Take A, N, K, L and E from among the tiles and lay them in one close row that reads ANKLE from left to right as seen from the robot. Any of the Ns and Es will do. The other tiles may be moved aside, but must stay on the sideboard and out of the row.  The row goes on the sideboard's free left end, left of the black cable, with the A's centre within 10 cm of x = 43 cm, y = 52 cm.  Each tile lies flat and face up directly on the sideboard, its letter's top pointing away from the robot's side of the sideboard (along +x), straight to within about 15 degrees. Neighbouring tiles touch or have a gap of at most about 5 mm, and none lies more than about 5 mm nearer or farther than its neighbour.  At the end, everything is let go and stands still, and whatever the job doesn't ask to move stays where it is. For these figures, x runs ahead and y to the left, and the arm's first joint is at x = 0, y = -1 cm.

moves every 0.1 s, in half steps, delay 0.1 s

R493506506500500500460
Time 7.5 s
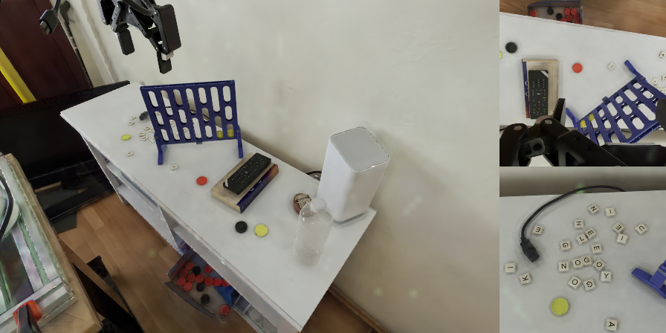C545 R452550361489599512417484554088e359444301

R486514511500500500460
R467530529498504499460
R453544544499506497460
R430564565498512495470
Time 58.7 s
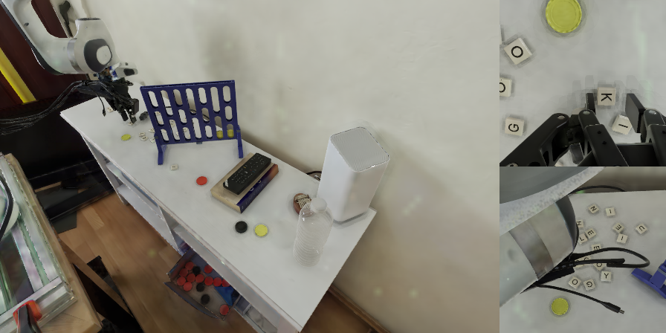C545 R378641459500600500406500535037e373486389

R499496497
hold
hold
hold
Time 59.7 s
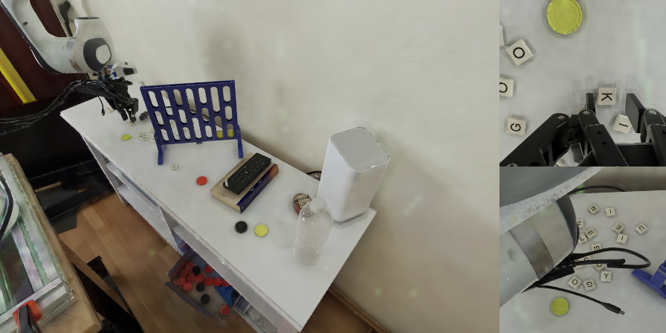C545 R378641459500600500407500536037e373485388

R502520501
R501524503
R500522504
R499522506
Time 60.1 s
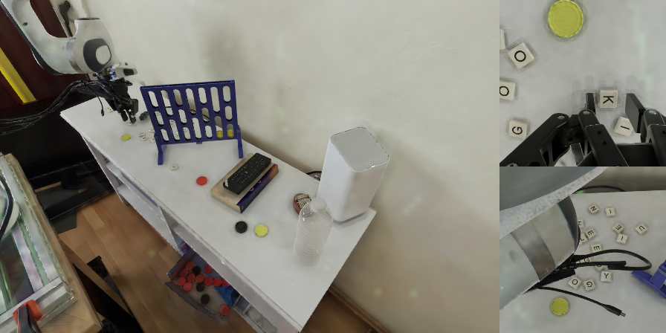C545 R378641458500600499407500536037e373485388

R499520506
R500520509
R500518509
R500518509
R500518509
R500514509
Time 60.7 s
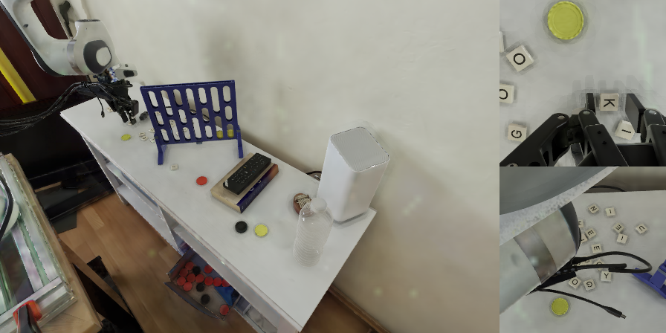C545 R378643458500600499407500537037e373486389

R500508509
R500502509
R501498507
hold
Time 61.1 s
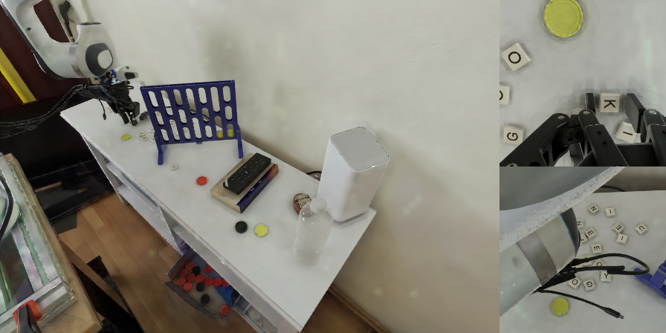C545 R378644459500600500407500537037e373488390

hold
R500500496
R498500495
R498500495
R498500495
R498498495
R500498496
R500498496
R500498496
R500498496499500502464
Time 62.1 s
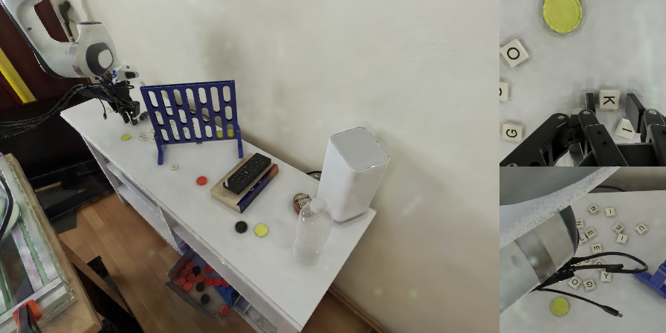C545 R378644459500600500407500537037e373488390

R500498496499500502464
R499498497500500500467
R499498497500500500477
R499498497500500500483
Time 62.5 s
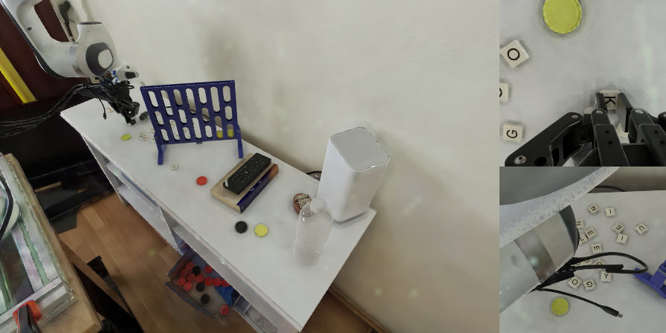C545 R378644459500600500407500537017e373488390

R499498497500500500483
R499498497500500500483
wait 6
R499488497
R500476500
R496462503500520500490
R495450506500540500490
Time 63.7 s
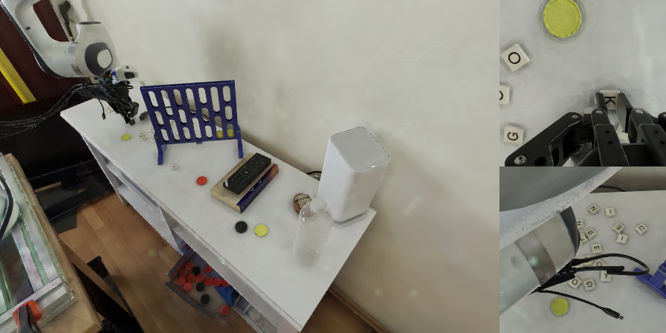C545 R378643458500600500407500538018e372487389

R481446518500568500490
R468446527500588500490
R452456537498604499490
R442466544498612499490
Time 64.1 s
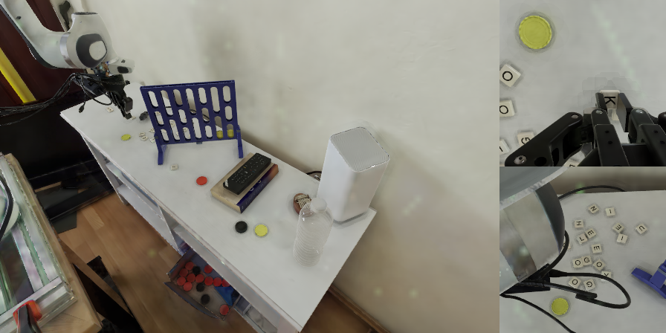C545 R375637460499600500425499566018e368483388

R438480553498616499490
R440490558499618497490
R444500562499618497490
R447512566499618497490
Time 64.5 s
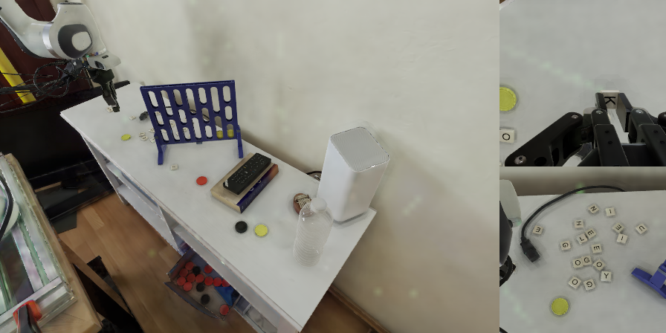C545 R365632465499600500474500597018e356482387

R451526568499614497490
R454536567499610497490
R461542561499600497490
R467546557499590497490
